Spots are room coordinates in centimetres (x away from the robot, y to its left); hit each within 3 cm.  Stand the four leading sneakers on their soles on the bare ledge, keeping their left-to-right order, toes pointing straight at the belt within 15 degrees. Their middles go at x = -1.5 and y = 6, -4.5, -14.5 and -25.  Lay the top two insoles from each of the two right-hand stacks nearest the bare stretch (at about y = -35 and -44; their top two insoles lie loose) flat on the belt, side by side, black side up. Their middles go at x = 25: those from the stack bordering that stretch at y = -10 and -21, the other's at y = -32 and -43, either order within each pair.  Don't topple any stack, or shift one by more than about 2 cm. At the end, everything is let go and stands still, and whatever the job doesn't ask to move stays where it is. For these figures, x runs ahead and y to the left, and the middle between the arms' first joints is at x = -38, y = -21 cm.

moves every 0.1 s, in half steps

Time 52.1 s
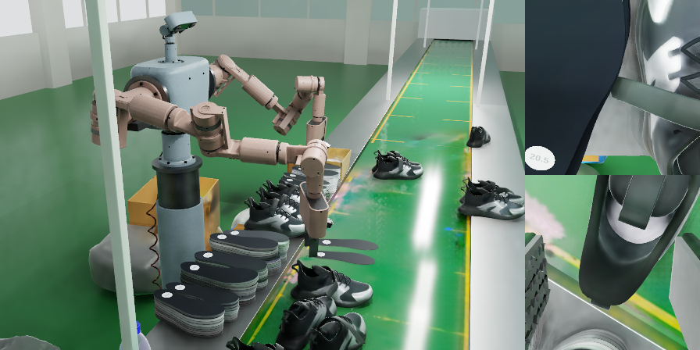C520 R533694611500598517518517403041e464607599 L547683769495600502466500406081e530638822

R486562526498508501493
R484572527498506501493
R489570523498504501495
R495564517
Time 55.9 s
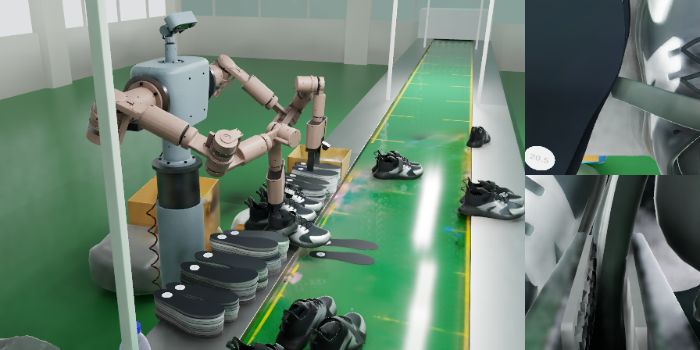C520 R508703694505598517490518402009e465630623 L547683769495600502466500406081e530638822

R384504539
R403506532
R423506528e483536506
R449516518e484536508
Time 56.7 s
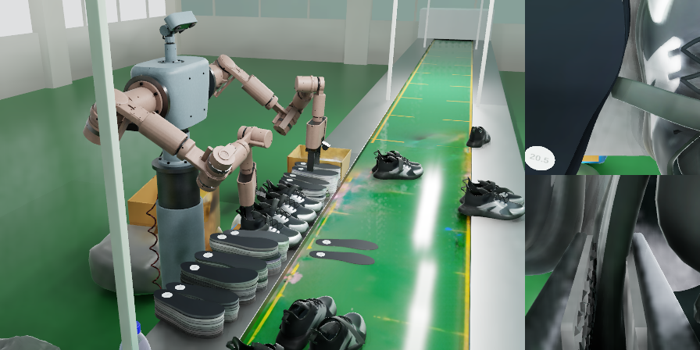C520 R486709701505598517491517402009e460640622 L547683769495600502466500406081e530638822

R498504501
hold
hold
R500500500501500502516
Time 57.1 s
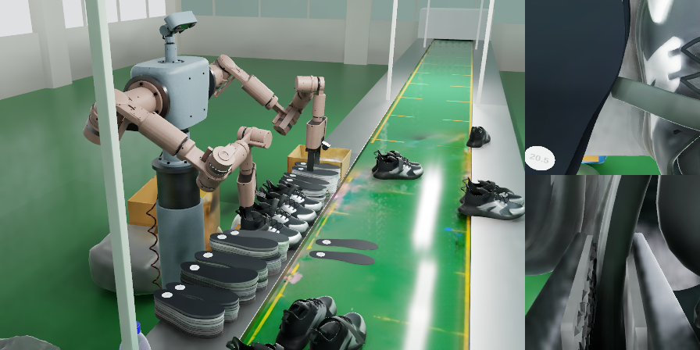C520 R486709701505598517491517402012e459640622 L547683769495600502466500406081e530638822

R500500500501500502516
R500500500500500500508
hold
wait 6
R499488498
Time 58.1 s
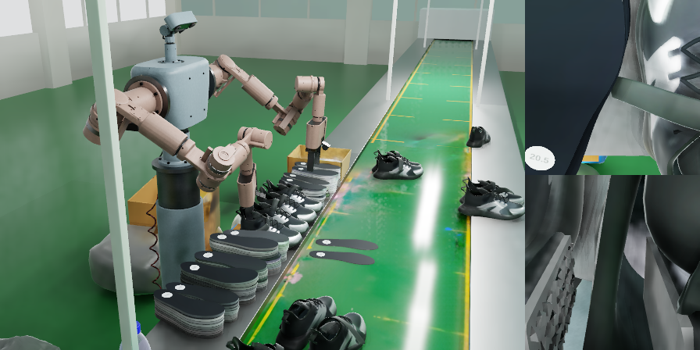C520 R486709701505598517491517402024e460640622 L547683769495600502466500406081e530638822

R499478496
R499450492
R497426486
R507420485
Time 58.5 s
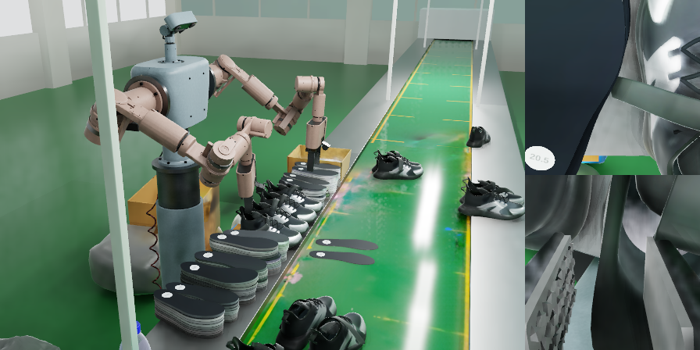C520 R485698699504598517491518402024e462635620 L547683769495600502466500406081e530638822

R513426483
R500448453496506499508
R486474424491512499508
R473492399489516498512e480506439
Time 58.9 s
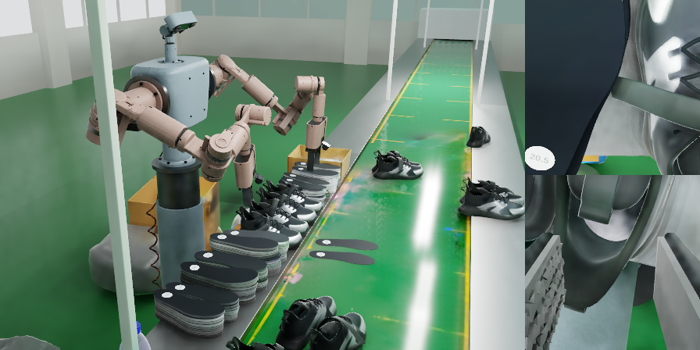C520 R484688688506599513485514402035e463630614 L547683769495600502466500406081e530638822

R466498387489518498510e472512427
R465500383487518498513
R464502381487518498510
R464504388488518496513
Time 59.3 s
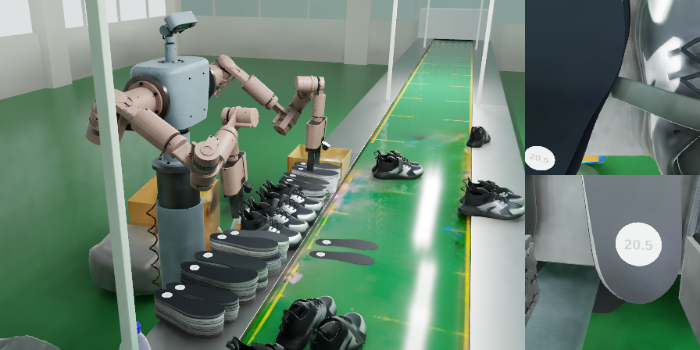C520 R477688664509600503472505404054e457629598 L547683769495600502466500406081e530638822

R466506393487518498510
R474520420491512499505
R485528440496504499500e485386429
R493528456
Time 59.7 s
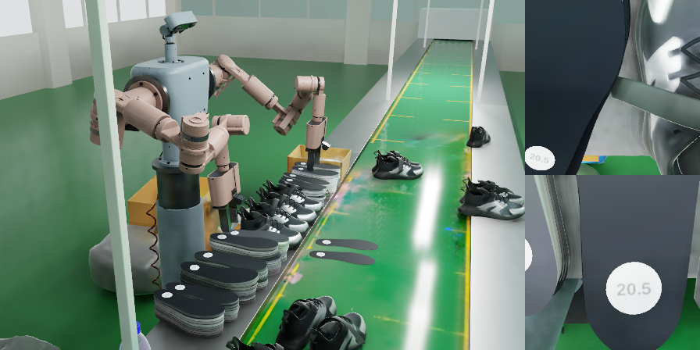C520 R471693649509600497465500406062e453613583 L547683769495600502466500406081e530638822

R498524475
R499514490
R499504498
hold
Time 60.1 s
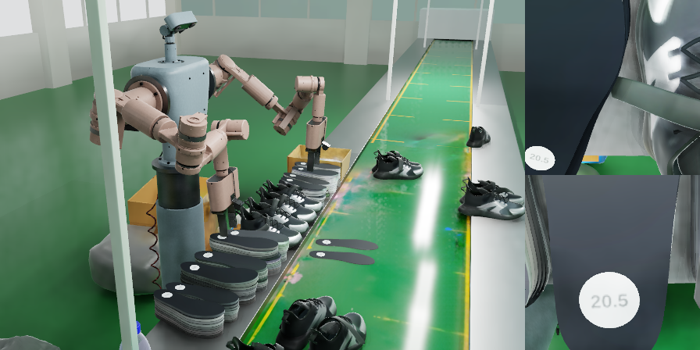C520 R470695647508600497465500406062e451613581 L547683769495600502466500406081e530638822

hold
R502508499
R504516499
R503522497
R503524497
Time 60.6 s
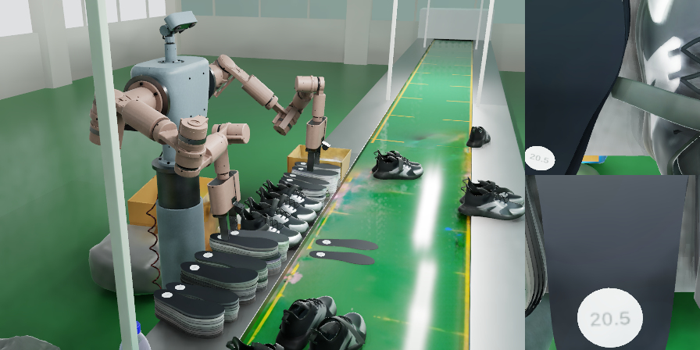C520 R471698647509600497466500406062e451614581 L547683769495600502466500406081e530638822

R504522499e502492499
R502518499e504486501
R501510496
hold
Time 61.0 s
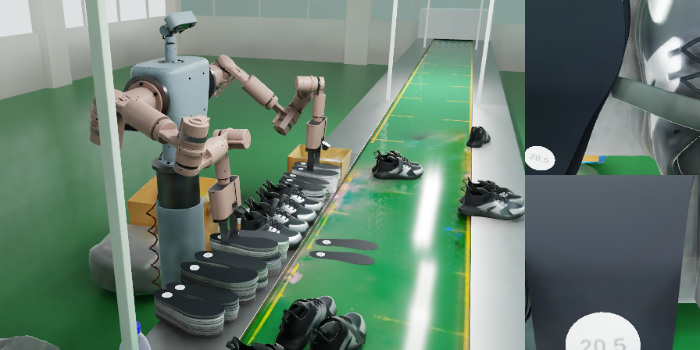C520 R472702646508600497465500406062e451614581 L547683769495600502466500406081e530638822

hold
hold
R500500500500500500495
R500500500499500498495
R500500500500500500493
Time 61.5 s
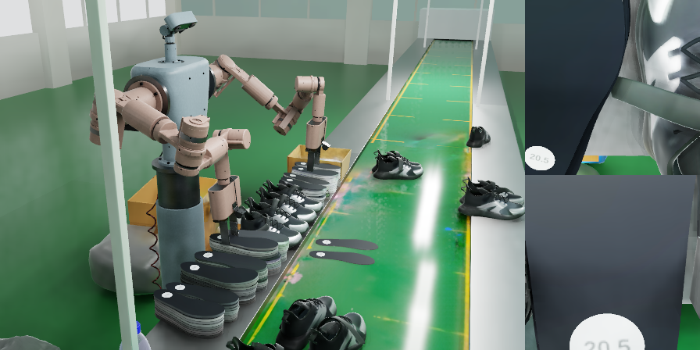C520 R472702646509600496465500406057e451614581 L547683769495600502466500406081e530638822

R500500500500500500493
R500500500499500498493
R500500500500500500495
R500500500500500500495
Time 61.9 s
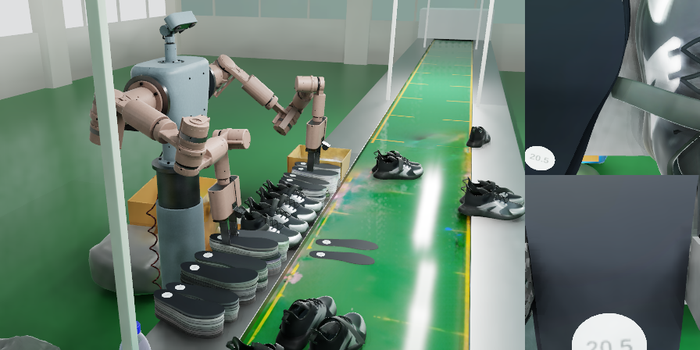C520 R472702646509600496465500406054e451614581 L547683769495600502466500406081e530638822

R500500500500500500506
hold
hold
hold
R502488499
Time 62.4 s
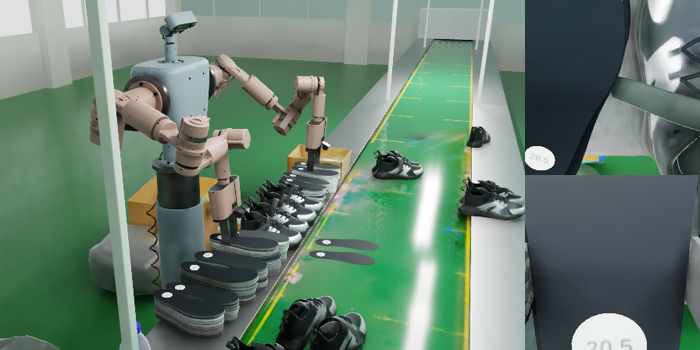C520 R472702646509600496465500406054e451613581 L547683769495600502466500406081e530638822

R502474499
R520464495
R537458491
R569472484501502497500
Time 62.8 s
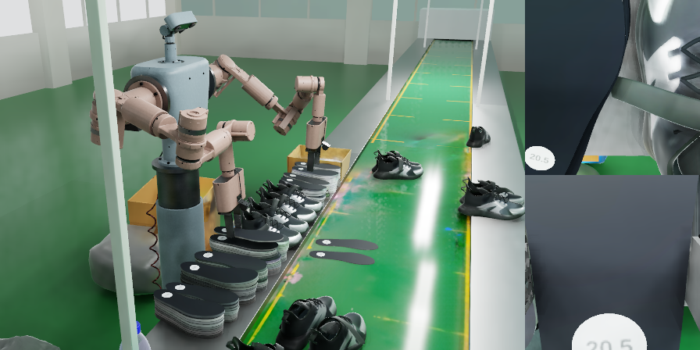C520 R477695645509600497466500406054e452609581 L547683769495600502466500406081e530638822

R598488478e508480506
R615494476501504496500e514490514
R623494475498504494500
R626500483500504494500
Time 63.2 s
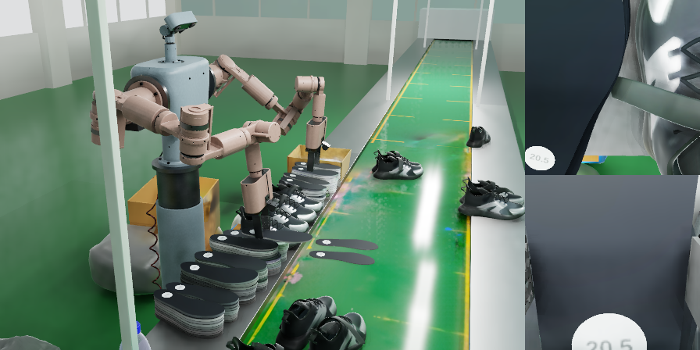C520 R501694640512599496465501406054e455607584 L547683769495600502466500406081e530638822

R626504489502504493500
R623508499502504493500
R623514505501504491500e534530564
R613538519500502489500e533544573
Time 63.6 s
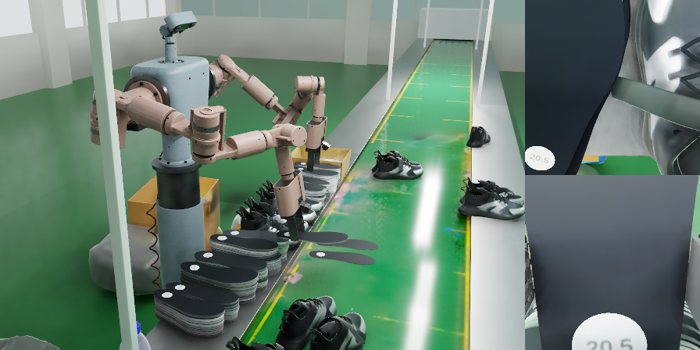C520 R529696639519598497463504407054e461611595 L547683769495600502466500406081e530638822

R604562529501504491500
R575586537502504493500
R553602547502502493500
R534596541
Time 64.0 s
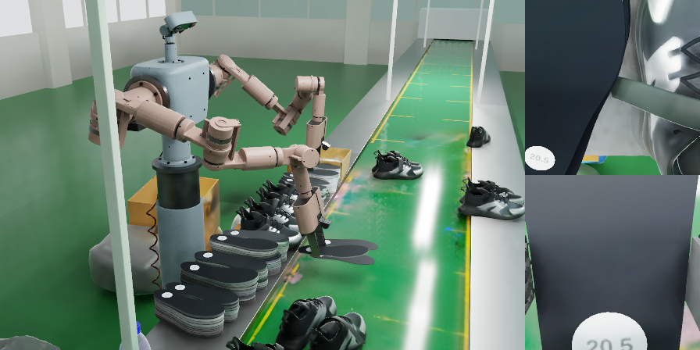C520 R544713646525597497462507408054e465621611 L547683769495600502466500406081e530638822

R525582536501500496500
R515568524
R505554515
R500542511
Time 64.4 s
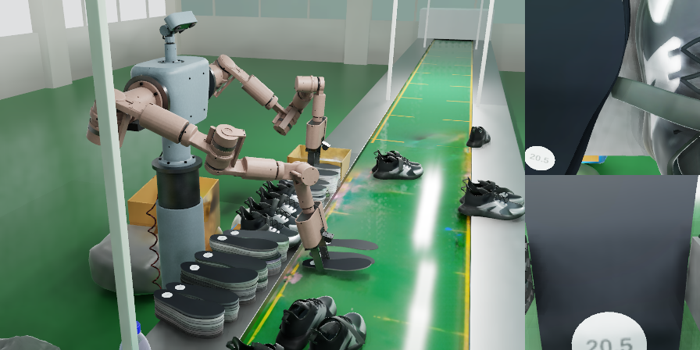C520 R547726649527596497462507408054e466627620 L547683769495600502466500406081e530638822

R499532504
R501518502
R499506503e496510508
R499500503
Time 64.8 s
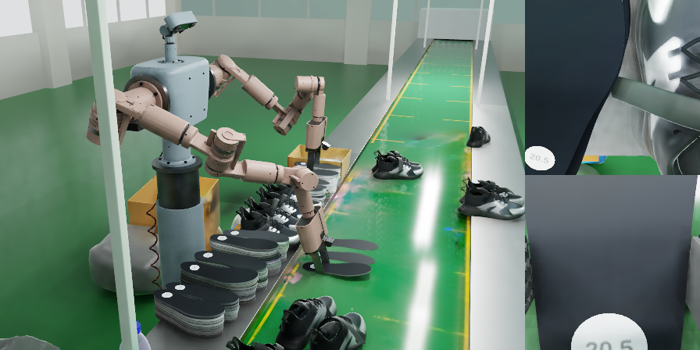C520 R548730650527596497462508408054e465629623 L547683769495600502466500406081e530638822

hold
hold
hold
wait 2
R500500500500500500514
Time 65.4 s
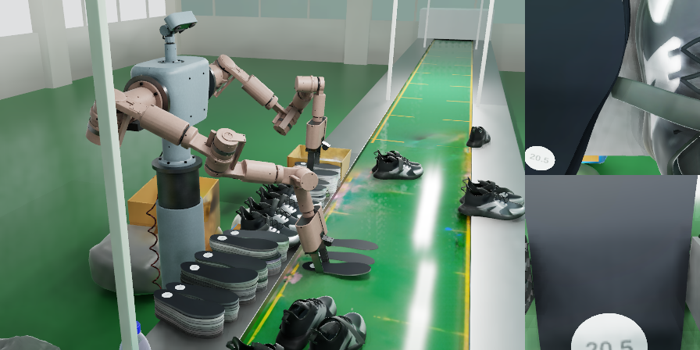C520 R547730651527596497462508408058e465629623 L547683769495600502466500406081e530638822

R499500498500500500508
hold
hold
hold
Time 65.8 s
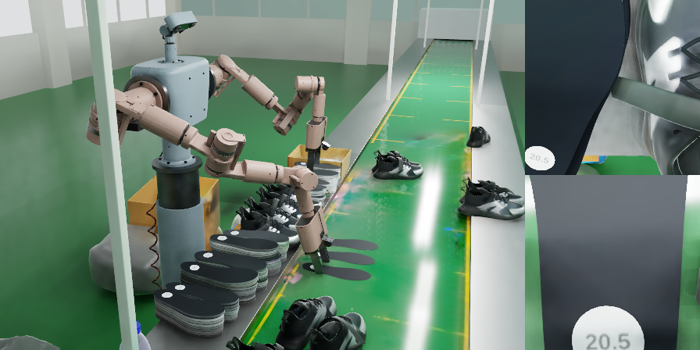C520 R547730650527596497462508408063e465629622 L547683769495600502466500406081e530638822

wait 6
R499490503
R496480501
R492454501
R491430499
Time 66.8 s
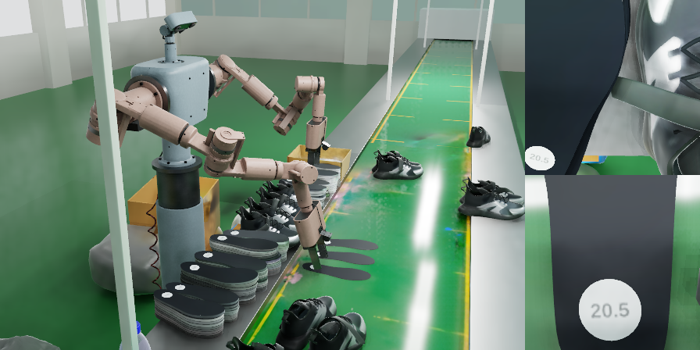C520 R546723651526596497462507408063e465627618 L547683769495600502466500406081e530638822

R473414484499498504500
R456404473498498507500
R446404462498498507500
R438406456498498507500e479470425
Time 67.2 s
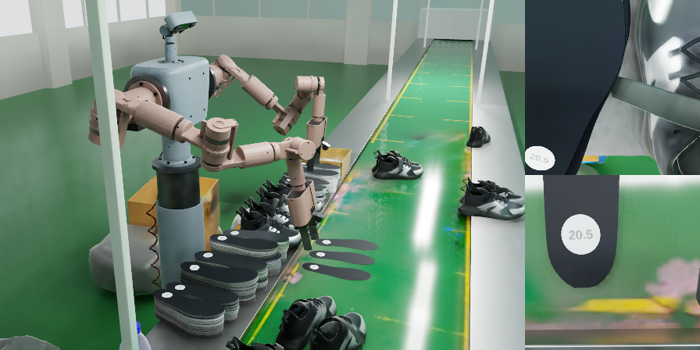C520 R535704646521598497463505407063e464619605 L547683769495600502466500406081e530638822

R426418460499498509500e475478430
R416430466500498511500
R403446484500498506500
R394462495499498504500
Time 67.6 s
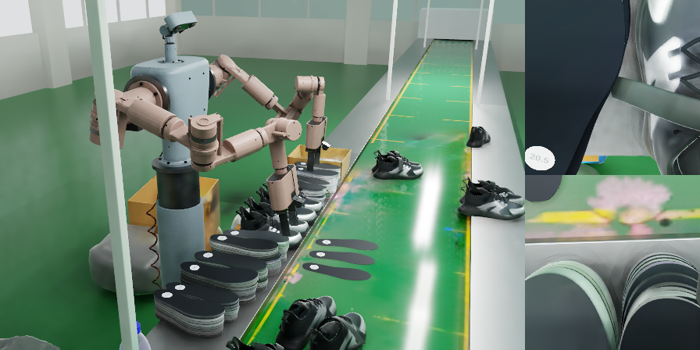C520 R516691642515599497463503407063e458615592 L547683769495600502466500406081e530638822

R388482508499496504500
R384494514499498504500
R383498518499496504500e477524476
R386500519499496504500e481526483
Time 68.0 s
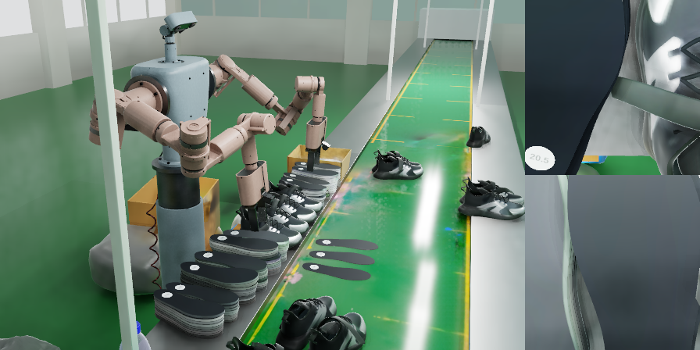C520 R492689645512599497464501407063e453616585 L547683769495600502466500406081e530638822

R396504518499498504500
R407506514499496504500
R427520509
R446534504
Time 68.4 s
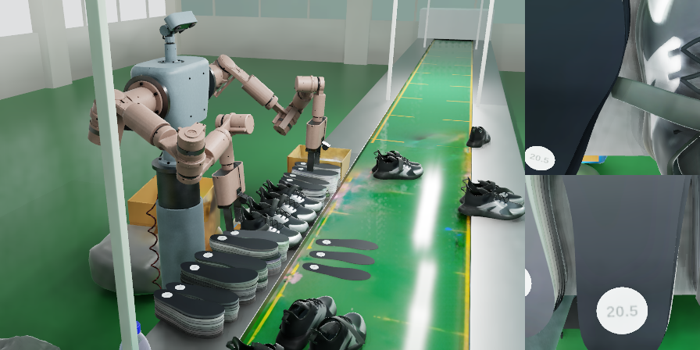C520 R474692648509600497465500406063e451619583 L547683769495600502466500406081e530638822

R465532502
R483520495
R495510498
hold
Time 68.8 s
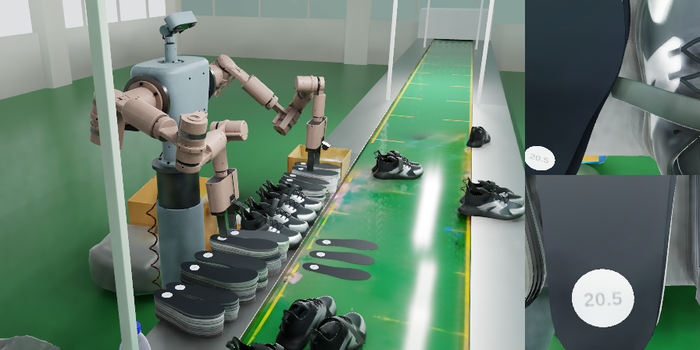C520 R470696647509599496465500406063e451612581 L547683769495600502466500406081e530638822

hold
hold
R502508499
R504516499500502500500
R506522498
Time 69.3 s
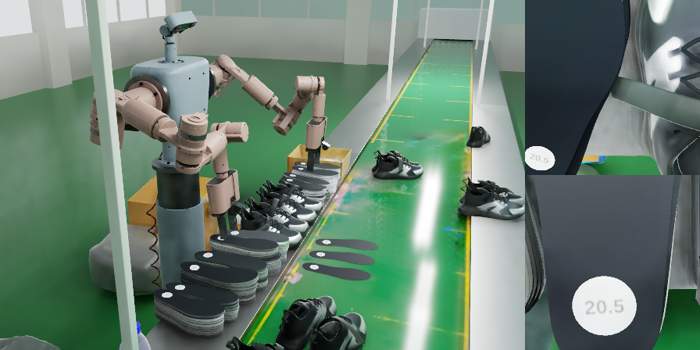C520 R471698647509600496465500406063e451612581 L547683769495600502466500406081e530638822

R506524500
R506524500500502500500e503494503
R506522500e505490502
R506510498
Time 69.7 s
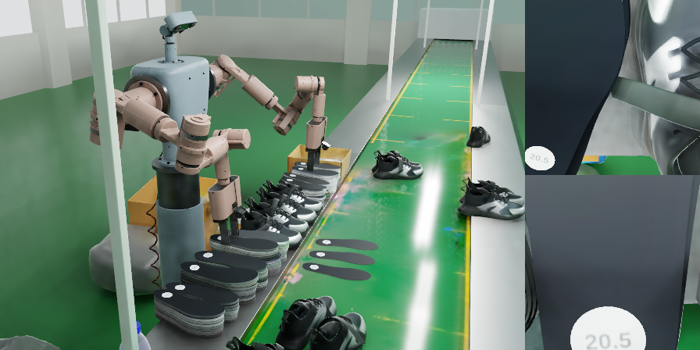C520 R472702647509600497463500407063e451613581 L547683769495600502466500406081e530638822

hold
hold
hold
R500502500
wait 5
R500502500500502500495
R500500500500502500495
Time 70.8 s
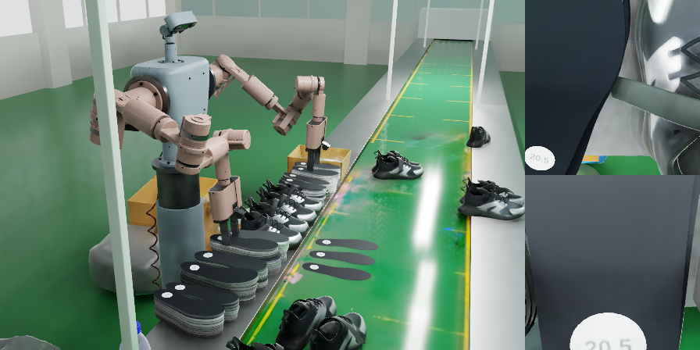C520 R472703646509600496463500407060e451613581 L547683769495600502466500406081e530638822

R500500500500500500493
R500500500500500500493
R500500500500500500493
R500500500500500500493
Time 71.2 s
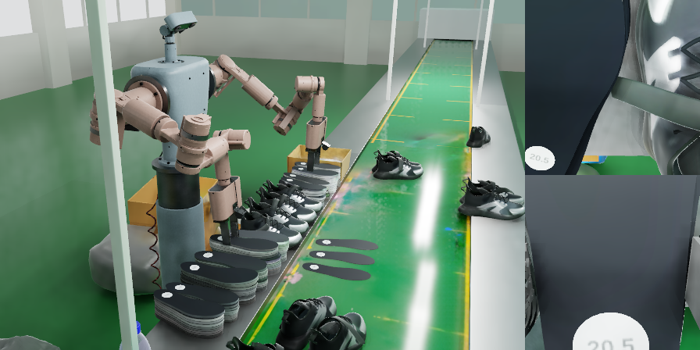C520 R472703646509600496463500407055e451613581 L547683769495600502466500406081e530638822

R500500500500500500495
R500500500500500500495
R500500500500500500506
hold
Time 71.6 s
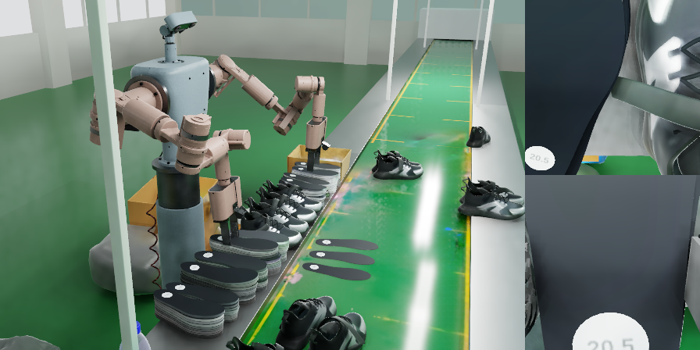C520 R472703646509600496463500407054e451613581 L547683769495600502466500406081e530638822

hold
hold
R500488500
R502476499
R519464493
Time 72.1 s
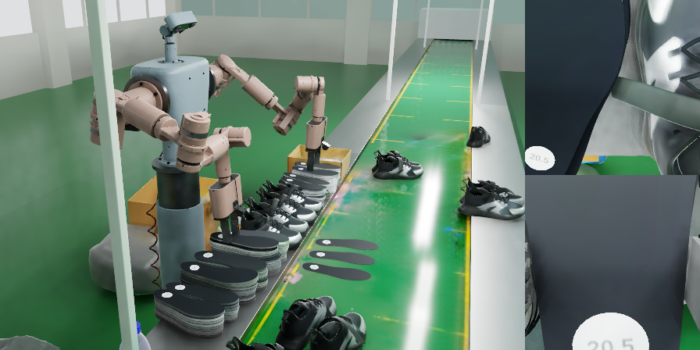C520 R473700647509600497464500407054e452611581 L547683769495600502466500406081e530638822

R532458489
R562472478
R589486468e501480497
R607494462499504498500e503488503
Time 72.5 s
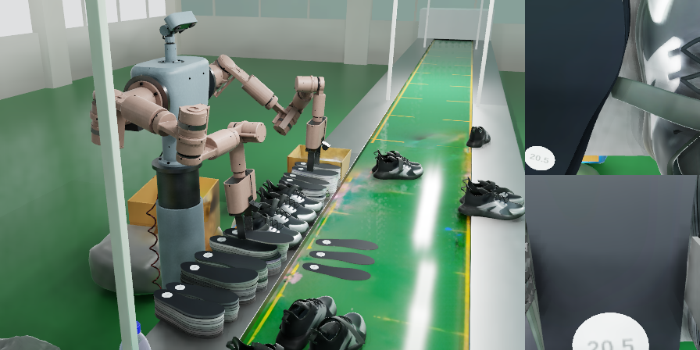C520 R487695641509599496464500407054e452607581 L547683769495600502466500406081e530638822

R615494459
R615498459501506496500
R615500459501506496500
R616506461499504496500
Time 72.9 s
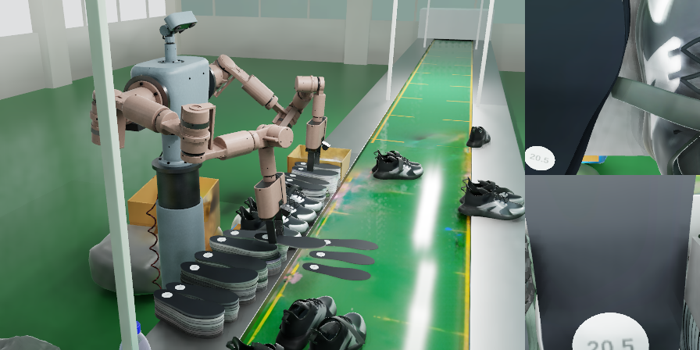C520 R512695632512599496462500407054e455607585 L547683769495600502466500406081e530638822

R617510465499506496500e526526544
R602534470500506494500e523540547
R589560475501506496500
R560588483499504496500
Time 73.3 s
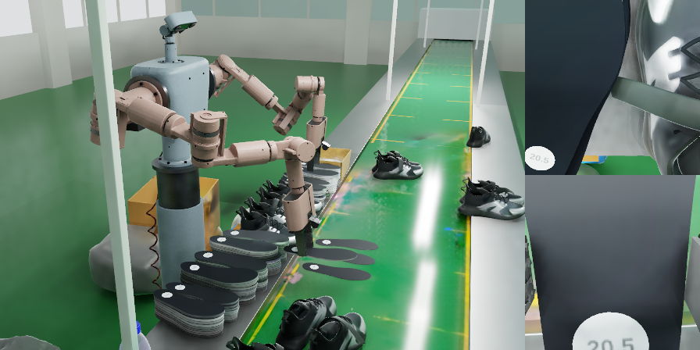C520 R533703625516599494459501409054e460614594 L547683769495600502466500406081e530638822

R540608492
R522600496499502498500
R513586500
R507568502
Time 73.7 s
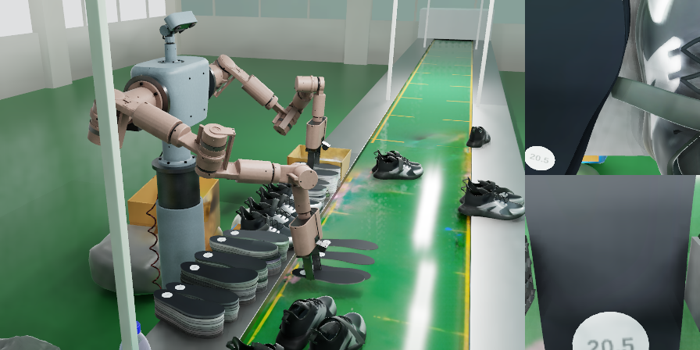C520 R538722624517598494458501409054e461623602 L547683769495600502466500406081e530638822

R503554501e495538523
R500540500e495530515
R499532503
R498518501
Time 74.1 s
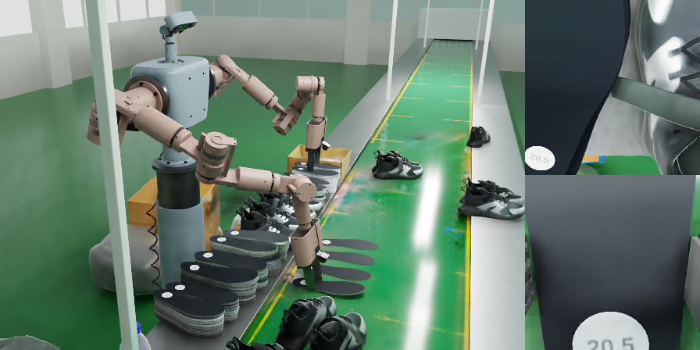C520 R538730624517598494458502409054e461628606 L547683769495600502466500406081e530638822

R499506503
hold
hold
hold
hold
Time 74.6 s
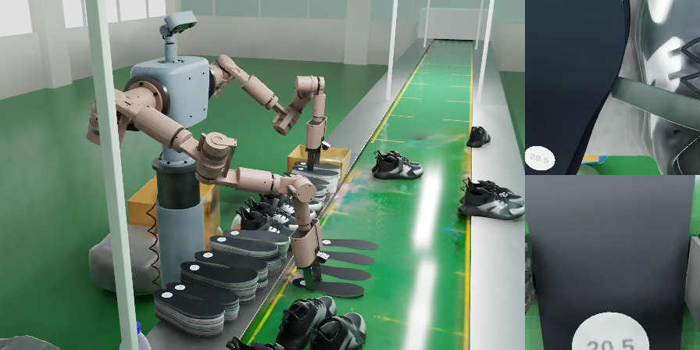C520 R538730625517598494458502409054e461628606 L547683769495600502466500406081e530638822

R500498500500500500514
R500500500500500500508
hold
hold
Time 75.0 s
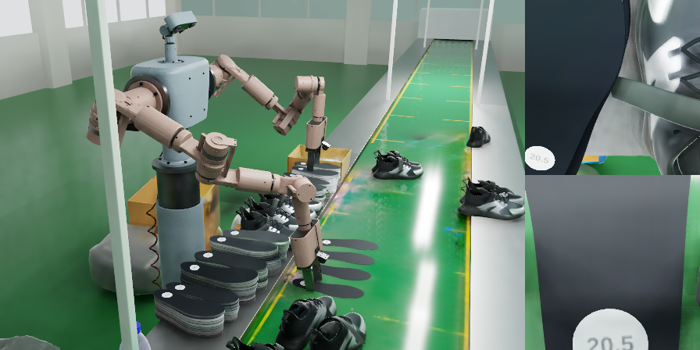C520 R538730624517598494458502409063e461628606 L547683769495600502466500406081e530638822

hold
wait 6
R498486501
R496474501
R491446499
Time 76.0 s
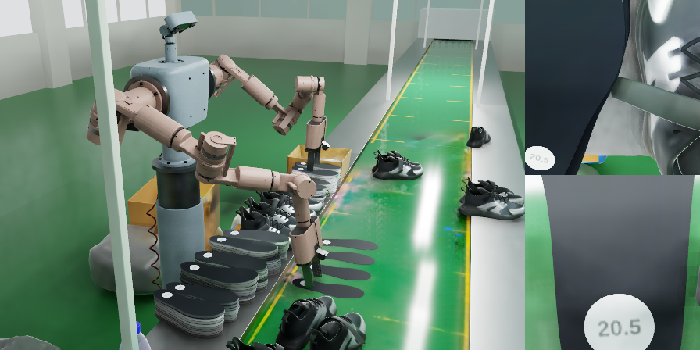C520 R537727625517598494458502409063e460627603 L547683769495600502466500406081e530638822

R486422496
R470406475501498502506
R452400454502496506506
R441402442503498508510
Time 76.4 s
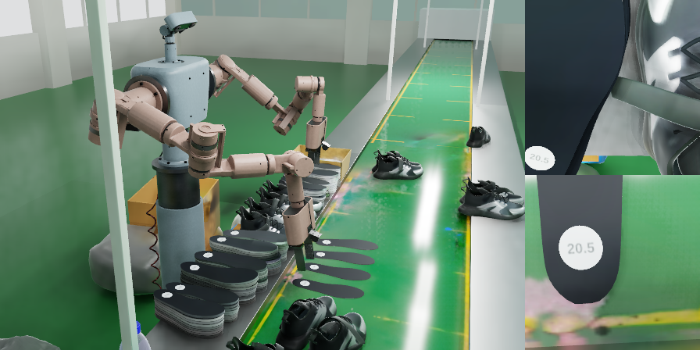C520 R529708620514599495460501408071e457618591 L547683769495600502466500406081e530638822

R438406433501500510507e461462427
R446420443501498508507e465470444
R453432453502498506505
R469452466
